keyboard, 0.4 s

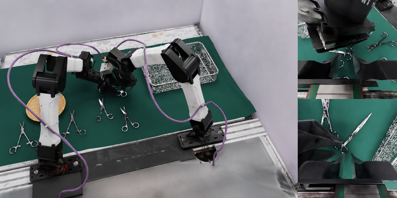R -111 968 830, -19 91 38, 90 0 45, 21. L -153 968 834, 94 35 -6, -7 2 -100, 43. Camera 1008, 0 78 62, 100 0 0

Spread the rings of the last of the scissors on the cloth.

R> a1 f9 L> f9 w1
